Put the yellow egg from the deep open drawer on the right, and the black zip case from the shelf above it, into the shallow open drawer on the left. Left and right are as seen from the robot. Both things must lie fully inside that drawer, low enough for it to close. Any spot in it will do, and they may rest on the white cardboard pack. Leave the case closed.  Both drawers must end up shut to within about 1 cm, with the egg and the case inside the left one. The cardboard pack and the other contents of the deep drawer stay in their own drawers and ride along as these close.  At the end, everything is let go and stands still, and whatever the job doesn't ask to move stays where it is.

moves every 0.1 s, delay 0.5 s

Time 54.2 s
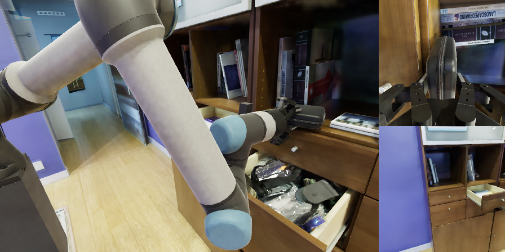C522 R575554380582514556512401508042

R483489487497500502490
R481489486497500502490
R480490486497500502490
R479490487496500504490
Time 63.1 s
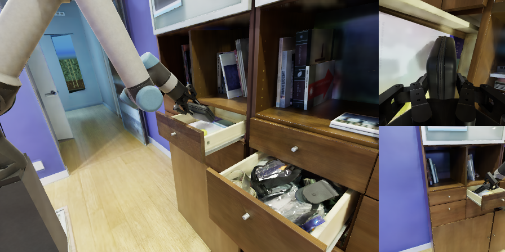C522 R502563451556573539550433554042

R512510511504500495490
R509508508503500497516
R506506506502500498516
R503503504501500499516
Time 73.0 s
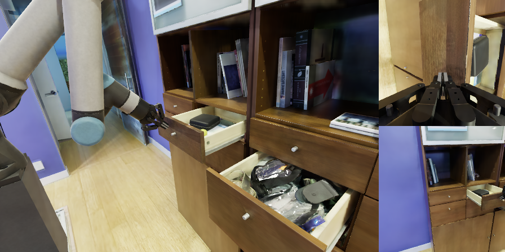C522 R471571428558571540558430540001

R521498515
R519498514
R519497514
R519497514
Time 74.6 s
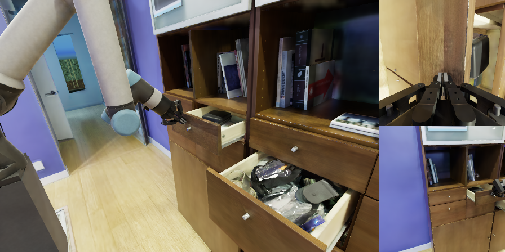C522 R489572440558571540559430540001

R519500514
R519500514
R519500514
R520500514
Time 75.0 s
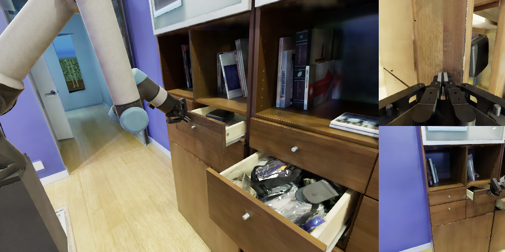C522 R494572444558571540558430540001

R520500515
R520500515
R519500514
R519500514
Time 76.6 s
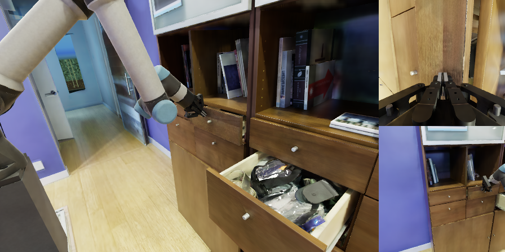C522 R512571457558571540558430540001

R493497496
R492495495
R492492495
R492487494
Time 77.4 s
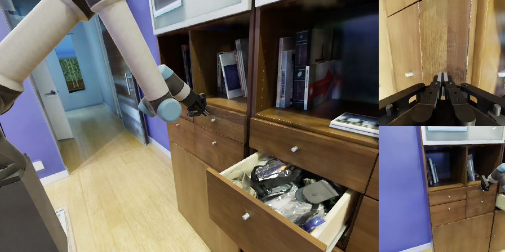C522 R514571458558571540559430540001

R491476493
R493481495
R495486496
R497491498
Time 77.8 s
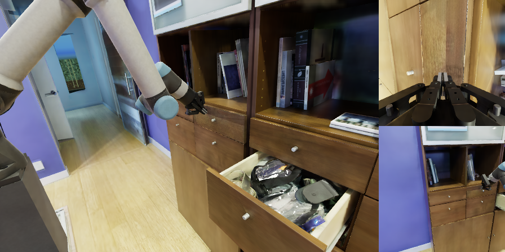C522 R512568457558571540559430540001

R499495498
R499496499
R499497499
R500498499
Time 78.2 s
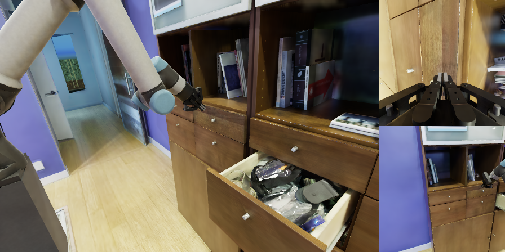C522 R510563455558571540559430540001

hold
hold
hold
hold
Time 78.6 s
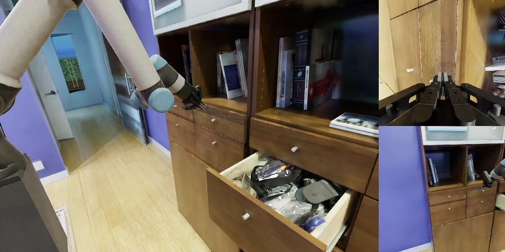C522 R510562455558571540559430540001

hold
R503502494
R510509477498499501499
R521519451497499502499
R531530420495499503499
R537541389495498504499
R529536405496499504499
R527540386496498504499
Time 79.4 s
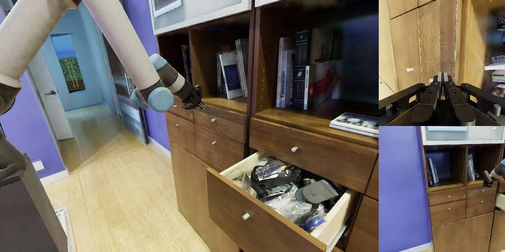C522 R510562454558571540558430540001

R521542370497499504499
R515534394498499503499
R509535378500499503499
R501534369
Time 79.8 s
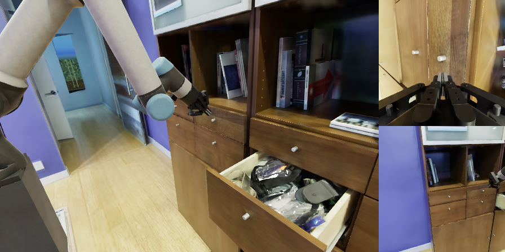C522 R518568435556574538559432543001

R498527395
R491526387503500500499
R485522387504501498499
R480519386505501496499
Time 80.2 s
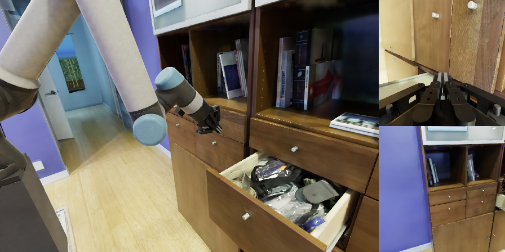C522 R523576407554576537561435546001

R476515393505502495499
R476511409504502495499
R480508433503502496499
R486506457502502497499
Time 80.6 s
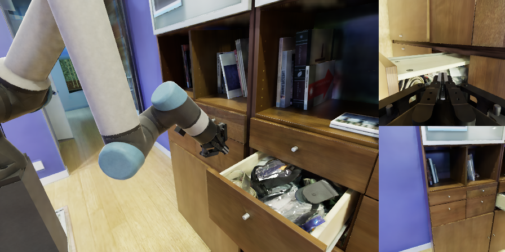C522 R522582379553576538561435545001

R491504476
R494504488
R496503495
R498503498
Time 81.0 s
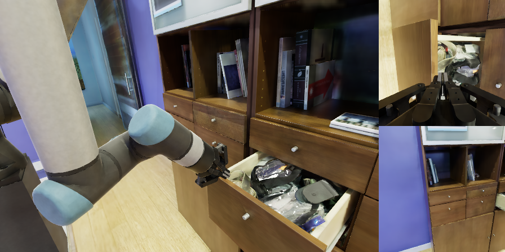C522 R517585355557572540559431542001

R498503500
R499503501
R499502501
hold
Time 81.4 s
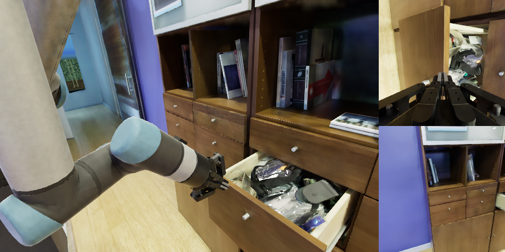C522 R515586349559571540558429541001

hold
hold
hold
R501506501
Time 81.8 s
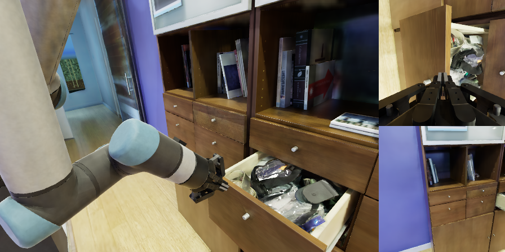C522 R515586348558571540558429540001

R502511501
R502517502
R503521501
R504523501
R504524501
R505524501
R504522501
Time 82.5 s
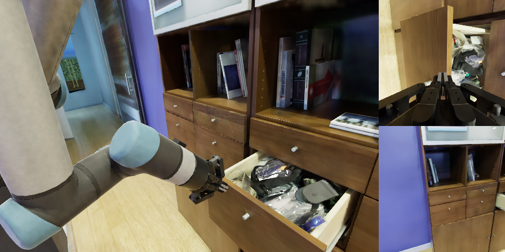C522 R515588349558571540558429540001

R505521502
R506520502
R507517503
R509515504
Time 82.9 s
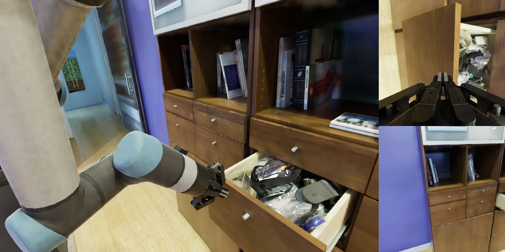C522 R515594349558571540558429540001

R512510507
R516507509
R519504511
R518502511
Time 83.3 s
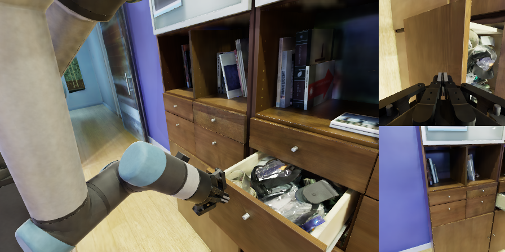C522 R516599350558571540558429540001

R519501512
R519501512
R520501513
R521501513
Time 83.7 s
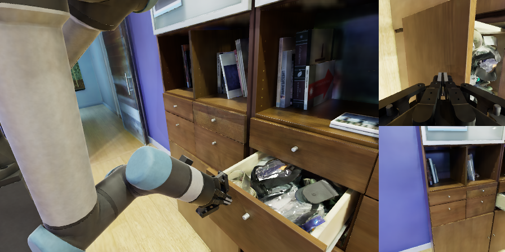C522 R519601352558571540558429540001

R521501514
R521500514
R520500513
R520500513
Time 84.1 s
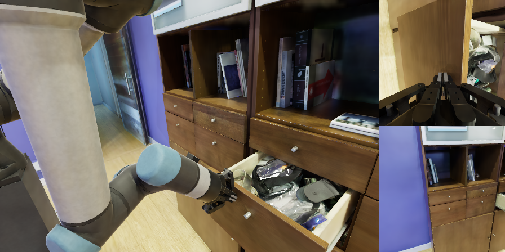C522 R523601355558571540558429540001

R521500513
R521500514
R522500514
R522500514
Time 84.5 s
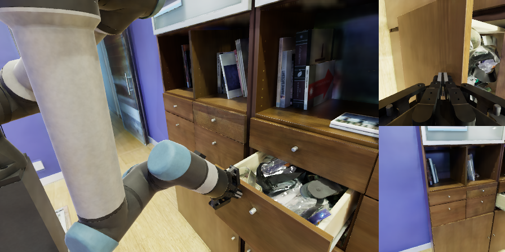C522 R528601358558571540558429540001

R522500514
R521500514
R521500514
R521500514
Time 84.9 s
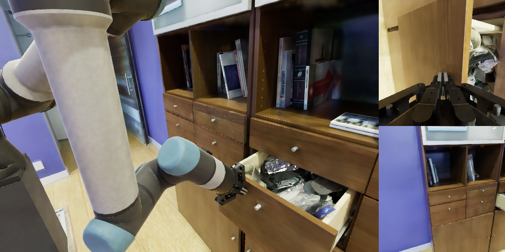C522 R533601361558571540558429540001

R521500514
R521501514
R521501514
R522501514
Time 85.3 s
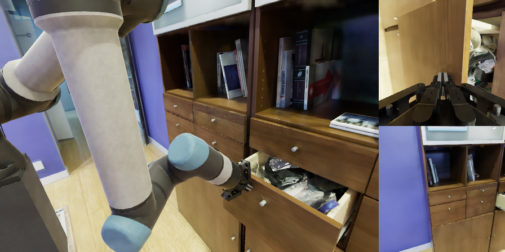C522 R537601364558571540558429540001

R520500514
R521500514
R521500514
R521500514
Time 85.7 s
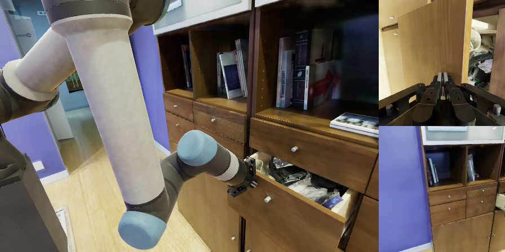C522 R542601368558571540558429540001

R521500514
R521500514
R522500515
R521500514
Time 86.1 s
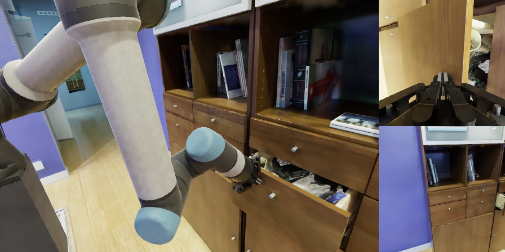C522 R547601371558571540558429540001

R521500514
R521500514
R521500514
R521500514
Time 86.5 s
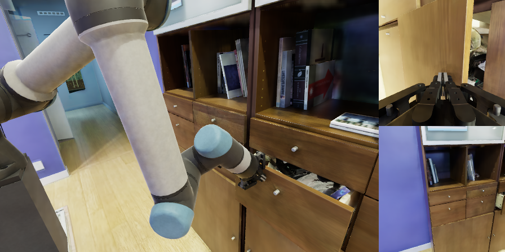C522 R552601374558571540558429540001

R521500515
R521500515
R520500514
R519500513
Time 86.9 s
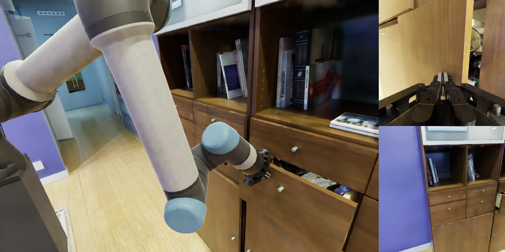C522 R556601377558571540558429540001

R518500512
R515501510
R512501508
R508501505
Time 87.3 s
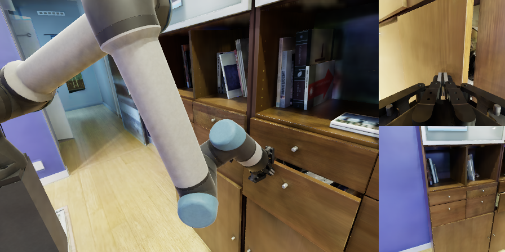C522 R561601381558571540558429540001

R506500504
R499498499
R493496495
R488494491
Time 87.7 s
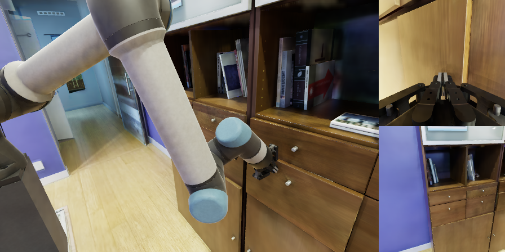C522 R565601383558571540558429540001

R485492488
R488491490
R489488490500500500526
R491484490500500499526
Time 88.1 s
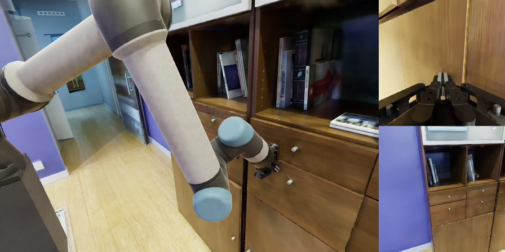C522 R566602384558571540558430540001

R491481490500500499526
R492481491500500499526
R492479491500500499540
R492478491500500499540
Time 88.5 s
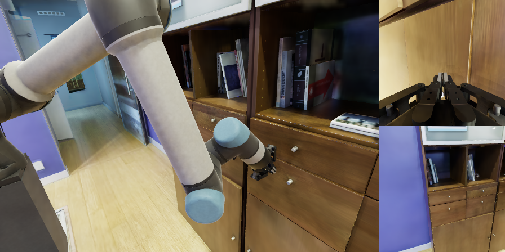C522 R562601382558571540559430540001

R492476491500500499540
R492475491500500499540
R491474491500500499540
R491474491500500499532
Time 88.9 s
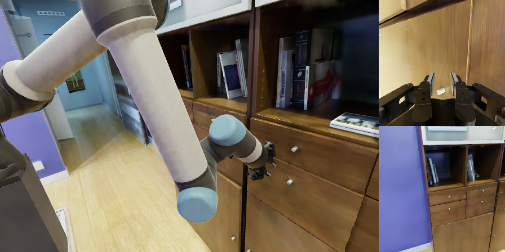C522 R559598380558571540559430540027

R491474491500500499518
R493478492500500500518
R495483494500500500510
R498488496
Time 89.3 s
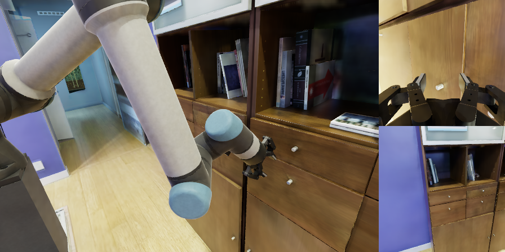C522 R557593378558571540559430540067

R499492497
R501494498
R501495498
R501495499
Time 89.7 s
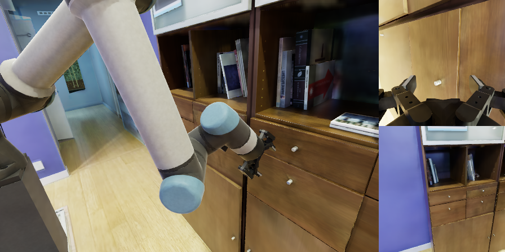C522 R554589376558571540559430540085

R501497499
R501498499
hold
hold
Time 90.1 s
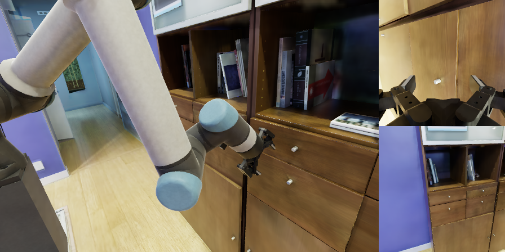C522 R554587376558571540559430540085

hold
hold
hold
hold
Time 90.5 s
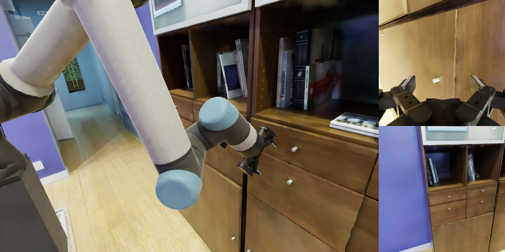C522 R554586376558571540559430540085

hold
hold
hold
hold
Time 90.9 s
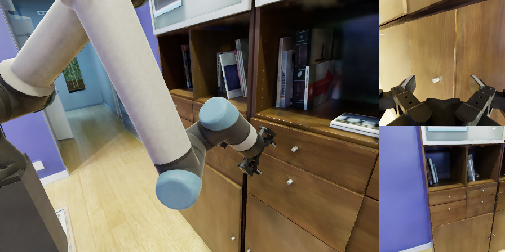C522 R554586376558571540559430540085

hold
hold
hold
hold
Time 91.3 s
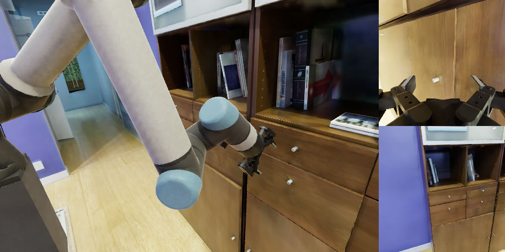C522 R554586376558571540559430540085

done
